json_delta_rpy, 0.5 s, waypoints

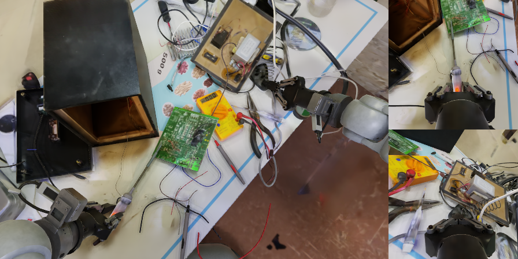R 639 -206 21, 64 54 -55, 76 -30 58, 0. L 302 189 33, 26 -28 -93, -60 -80 7, 26. Camera 252 8 754, 33 -1 -94, -4 -100 0

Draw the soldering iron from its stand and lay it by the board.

{"right": {"position": {"x": -1.9, "y": -0.8, "z": -3.1}, "rotation": {"roll": -0.3, "pitch": 0.5, "yaw": 0.0}}, "left": {"position": {"x": -1.8, "y": 1.5, "z": -1.6}, "rotation": {"roll": 0.3, "pitch": 0.1, "yaw": -0.2}, "grip": 0.00}}
